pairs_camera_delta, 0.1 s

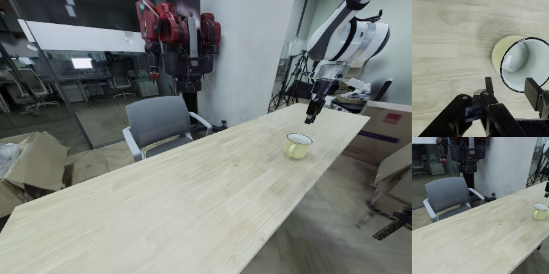R 461 -71 584, -11 91 40, -77 18 -62, 44. Camera 393, -1 -86 -50

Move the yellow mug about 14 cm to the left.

done
